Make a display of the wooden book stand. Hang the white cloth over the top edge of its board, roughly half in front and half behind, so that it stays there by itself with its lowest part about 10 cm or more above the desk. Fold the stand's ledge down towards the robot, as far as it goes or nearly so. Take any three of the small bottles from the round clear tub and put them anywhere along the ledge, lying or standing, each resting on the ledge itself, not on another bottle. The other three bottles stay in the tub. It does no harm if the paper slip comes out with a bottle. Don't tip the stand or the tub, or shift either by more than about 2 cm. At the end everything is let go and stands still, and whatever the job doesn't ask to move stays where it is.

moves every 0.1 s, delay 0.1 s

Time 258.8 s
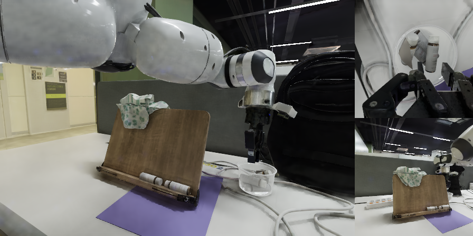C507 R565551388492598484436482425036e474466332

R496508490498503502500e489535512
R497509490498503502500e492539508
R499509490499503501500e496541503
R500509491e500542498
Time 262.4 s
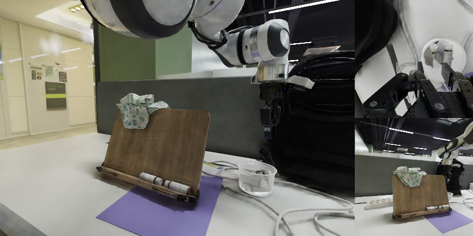C507 R580531392503600496431499427036e485462318

R439567482487497514500
R440566485487497513500
R441566486488496513500
R442567485488496513500
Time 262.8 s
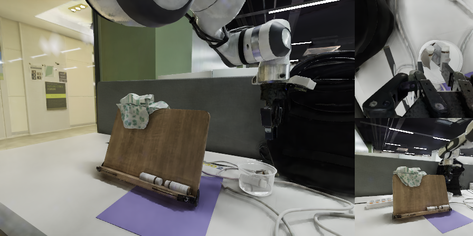C507 R580531391503600495430498429036e486459317

R442569484488495514500
R443572484488494514500
R445571485488494514500
R449567487490494513500
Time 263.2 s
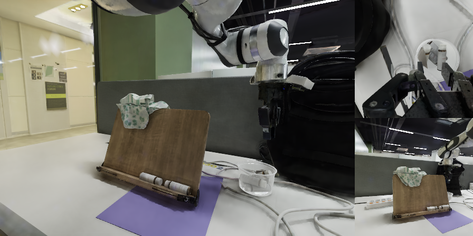C507 R577532390501600493430496429036e486456316

R455559489491495511500
R462548491493496509500
R470537493494497507500
R479526495496497505500
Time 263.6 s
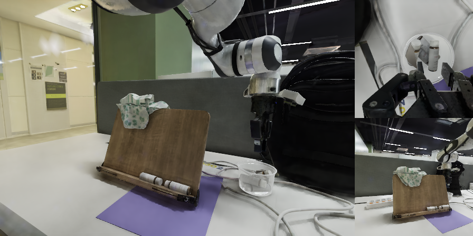C507 R569543388495599487432487428036e486456316

R487515497497498503500
R494506500
R499501501
R501499502
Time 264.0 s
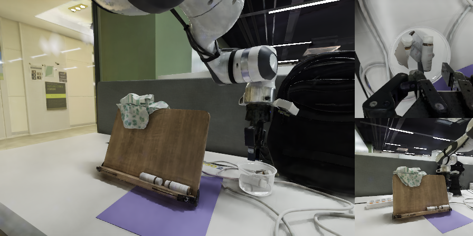C507 R565548386491598484434482427036e486456316

R501499502
R501499502
R501499502
R502499501
R502499500
R502500499
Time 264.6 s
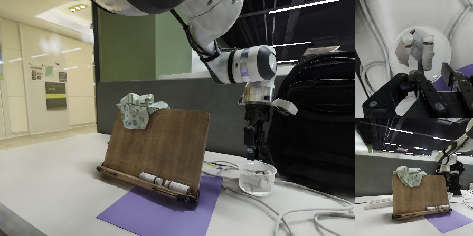C507 R565548387492598484434483427036e486456316

R502501499
R501501498
R501502499
R501502500
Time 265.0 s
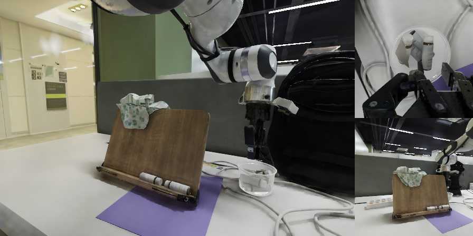C507 R565547387492598484434482427036e485456316

R501502500
R501502500
hold
hold
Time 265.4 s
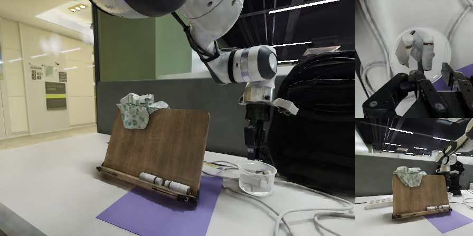C507 R565548387491598484434482427036e486457317

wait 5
R498512498
R497525496
R497524496
R498529496
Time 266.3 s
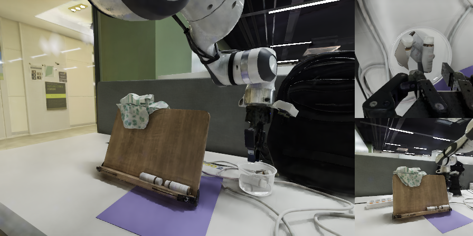C507 R565552386491598483435481427036e486459317

R498528497
R499526497
R499519497
R499512498
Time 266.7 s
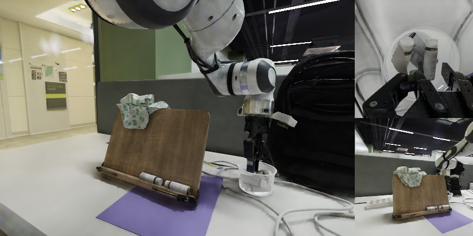C507 R564559385491598482435481426036e486461317

R500505499
R500506499
R500509498
R499512498
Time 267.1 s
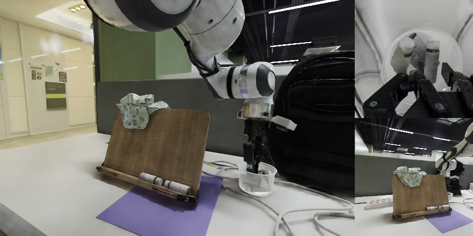C507 R564560385491598482435481426036e486462317

R499514498
R499513498
R499513498
R499512498
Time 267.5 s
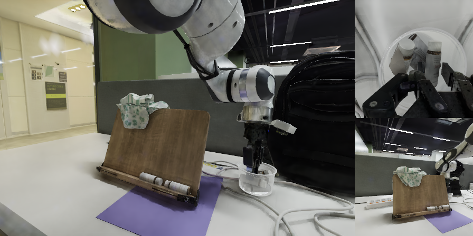C507 R564563384491598482435481426036e487462317

R499511498
R499508498
R500506499
R500504499502502499500
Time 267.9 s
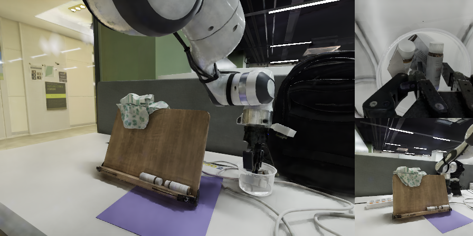C507 R564565384491598482436481426036e487463317

R500503500502502499500
R500503499502502499464
R499503499502502500464
R498503498502502500467
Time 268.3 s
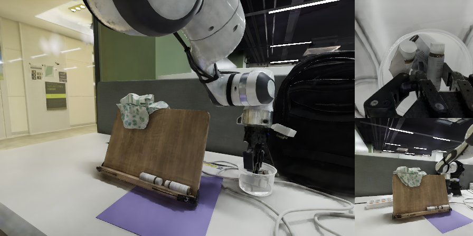C507 R564566384492598483435482426028e487463316

R496503497501502501476
R495503498500501501477
R495503498500501501477
R495503499
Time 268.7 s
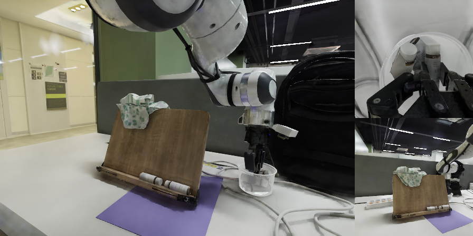C507 R565566384492598484434483427023e487462315

R495503499
R496503500
R496503500
R497503500
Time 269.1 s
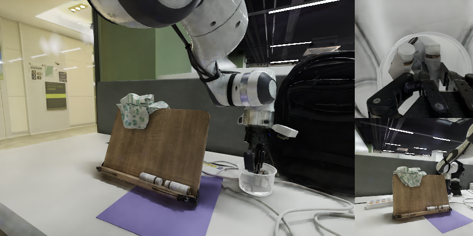C507 R564566384492598485434483427023e487461315

R497503500
R497503501
R497503501
R497503501
R497503501
R497503501
R498503501
R498503501
R498503501
R498503501
R498502501
R498502501
R499492503
R500481504
R500469506
R501457506
R502439505
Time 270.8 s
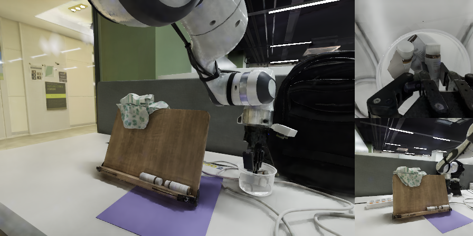C507 R564564384492598484434483427023e487460315

R503425504
R492423493
R481427483501500500490
R469447472
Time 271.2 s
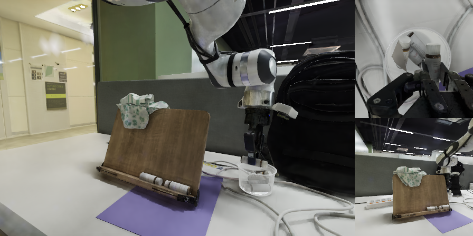C507 R564549385493598484434483427023e486451313

R461465464502500500490
R458479461
R464486467
R464487468502500499490
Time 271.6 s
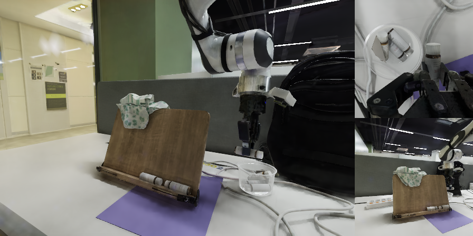C507 R555541376492599485435483426023e482434305

R465485470503499498490
R464484470504499497490
R472482476504500497490
R473480475504500497490
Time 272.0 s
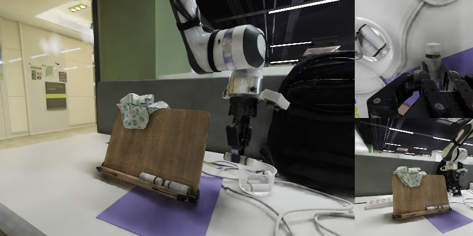C507 R544543366492599486436484425023e477422297

R473480475504500497490
R471480474504499497490
R477480480504499497490
R475480484504498496490
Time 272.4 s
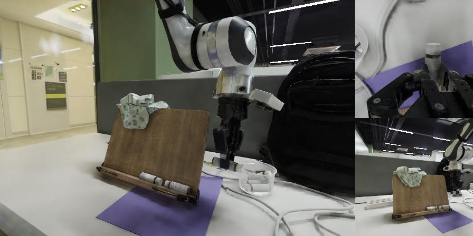C507 R533543356492599487435485426023e469412292

R472480487505498496490
R468480488505497496490
R477480492505497496490
R476479503506496495490
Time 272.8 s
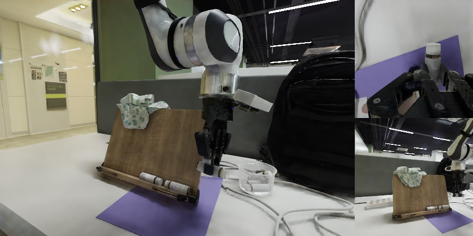C507 R521544350493599489434487426023e461406289

R475480514508495494490
R470481522510494493490
R478480521509495493490
R479480525508495493490
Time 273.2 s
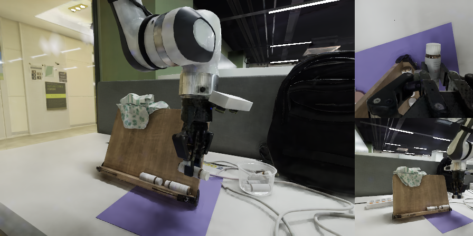C507 R511544351496600493435492424023e454402288

R480480530508495493490
R476481536509495492490
R482481535508496493490
R480481537508496493490
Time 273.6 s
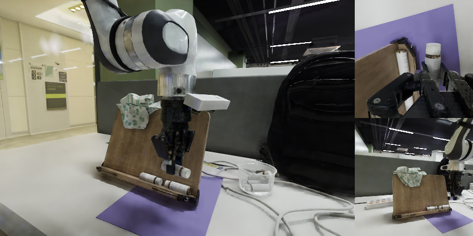C507 R501545354500600499438499421023e448399288

R479480539509497493490
R475481543509497492490
R481480538508497493490
R479481539508497493490
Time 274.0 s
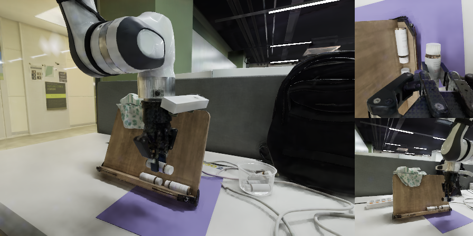C507 R490545360503600505440506420023e444398289

R479480541509497493490
R475481545510497492490
R480481541508497493490
R479481542508496493490
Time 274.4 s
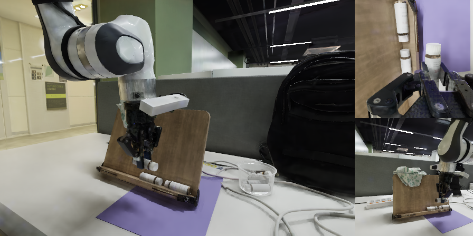C507 R480546366506599511442512419023e440397291

R478481544508496492490
R474482547509496492490
R480482543509497493490
R480485544509497493490
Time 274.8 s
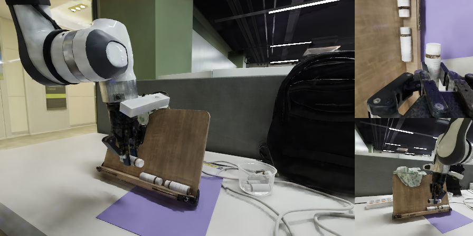C507 R470546372510598516445519418023e438397293

R481489547510497492490
R478492551511496492490
R484493548509497494490
R497504548507498496490
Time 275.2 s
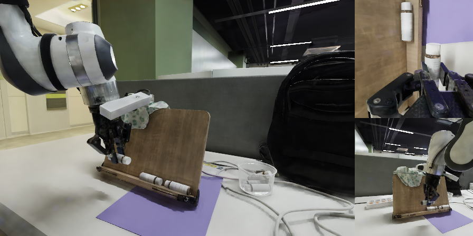C507 R459547377515596522449527418023e437398295

R509512548506499497490
R516517547505499497490
R518519546504499498490
R518517545504499498490
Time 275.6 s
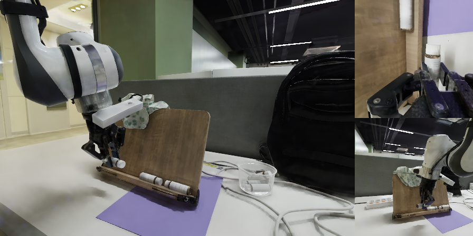C507 R456552380515596524449529419023e440401301

R518511543504499497490
R518507541504499496490
R519503540504499496490
R519501539504499495490
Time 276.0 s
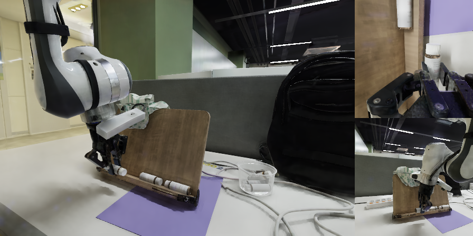C507 R456558382514596524449527419023e445405308

R520500538504498495490
R520501537504498495490
R520501536504498495490
R520500535504499495490
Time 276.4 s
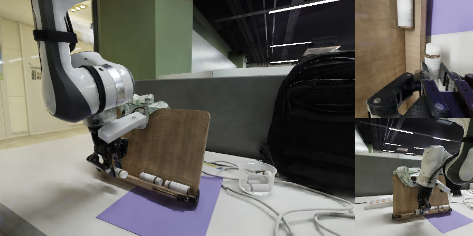C507 R456561384514596524449527419023e446407310

R519497535504499495490
R519494534505499495490
R519492534505498495490
R519491533505498495490
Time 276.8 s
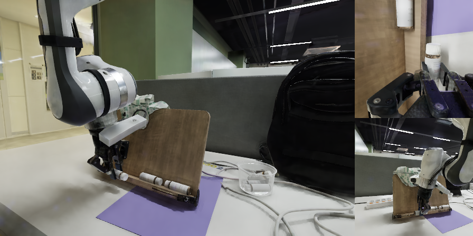C507 R456562384514596524448527419023e447409312

R518491533504498495490
R516492531504499496490
R513493525503499497490
R511495518502499497490
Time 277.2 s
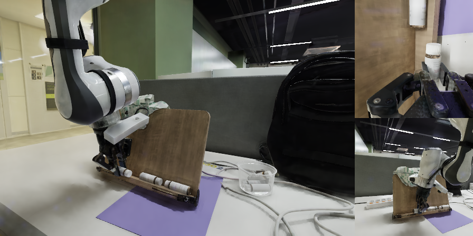C507 R459561389515595526450530419023e447410313

R508497510
R505499503
R503499499
R501499497
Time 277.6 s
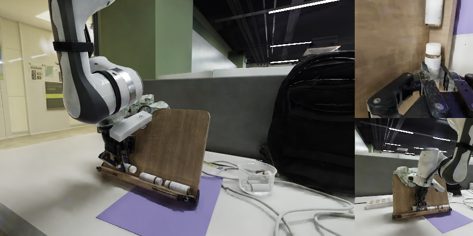C507 R461560393517595528450533419023e448410314

R500499497
R500499497
R500499498
R499499498
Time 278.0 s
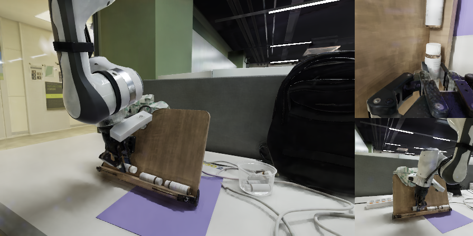C507 R461561393517595528451533419023e448411314

R499499498
R499499498
R499499498
R499499498
R499499498500501500514
R500498498500501500508
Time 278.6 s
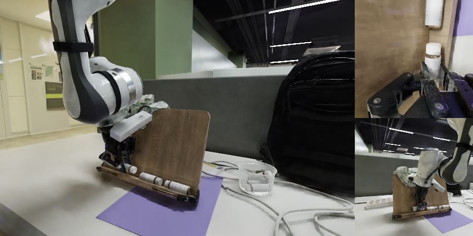C507 R461561393517595527451532419023e448411314

R500498499500501500508
R500498499
R500498499
R500498499
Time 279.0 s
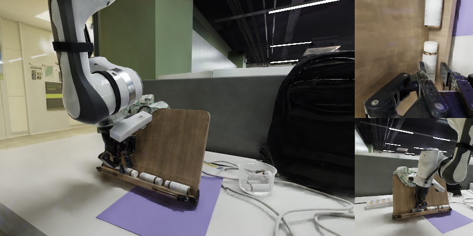C507 R461561393517595527451532419030e447410314

hold
hold
hold
hold
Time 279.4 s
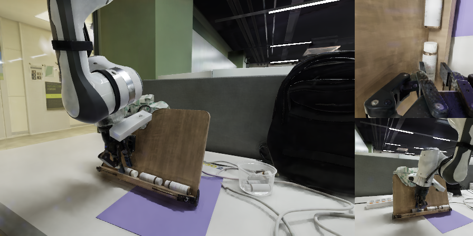C507 R461560392518595527451533419030e447410314

hold
hold
R496482495
R493463489
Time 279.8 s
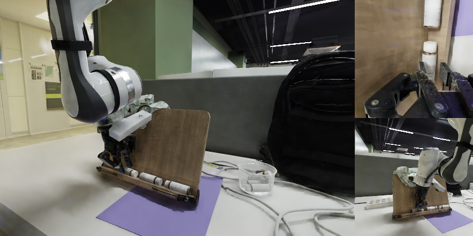C507 R461560392517595527450532420030e446408312

R490447481
R489438472500498498500
R485440459500497497500
R481446450500497496500
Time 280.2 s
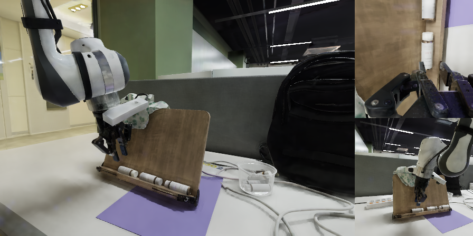C507 R457548390515595527448531421030e440402303

R484459452500497496500
R487469461500497496500e440483449
R491475473502497496500
R493480484502497497500
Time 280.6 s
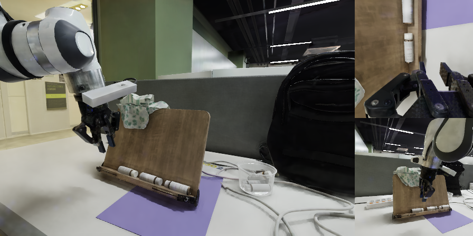C507 R451538377515596525448530420030e424394288

R496483491502497497500
R497486496502497498500
R497487499502497499500
R497488500502498499500
